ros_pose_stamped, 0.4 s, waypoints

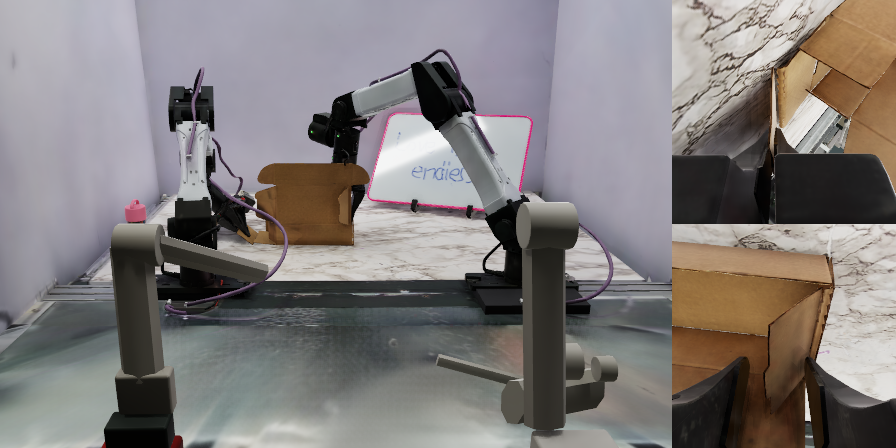R 296 32 68, 13 10 -99, 3 -99 -10, 45. L 318 256 18, -25 -74 -62, -1 -64 77, 1. Camera -1078 50 461, 96 -1 -29, -1 -100 0
right_pose: {position: {x: 0.2965, y: 0.0317, z: 0.0679}, orientation: {x: -0.997, y: -0.011, z: -0.066, w: 0.050}}
right_gripper: {position: 0.0450}
left_pose: {position: {x: 0.3175, y: 0.2560, z: 0.0176}, orientation: {x: 0.899, y: -0.059, z: -0.109, w: 0.419}}
left_gripper: {position: 0.0009}

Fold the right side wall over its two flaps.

right_pose: {position: {x: 0.2903, y: 0.0175, z: 0.0839}, orientation: {x: -0.996, y: -0.006, z: -0.076, w: 0.037}}
right_gripper: {position: 0.0437}
left_pose: {position: {x: 0.3181, y: 0.2580, z: 0.0177}, orientation: {x: 0.902, y: -0.049, z: -0.108, w: 0.416}}
left_gripper: {position: 0.0000}
